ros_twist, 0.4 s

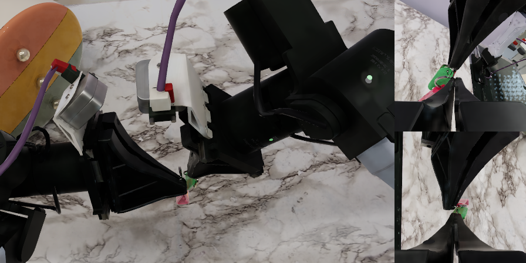R 304 -3 262, -7 78 -62, 99 0 -11, 2. L 296 22 243, -1 -100 4, -83 3 56, 3. Camera 142 0 754, 38 -2 -92, -10 -99 -2

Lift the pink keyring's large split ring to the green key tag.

right_twist: {linear: {x: -0.003, y: 0.010, z: 0.000}, angular: {x: 0.00, y: -0.01, z: 0.00}}
right_gripper: {position: 0.000}
left_twist: {linear: {x: -0.007, y: 0.000, z: -0.004}, angular: {x: 0.01, y: -0.58, z: 0.00}}
left_gripper: {position: 0.000}
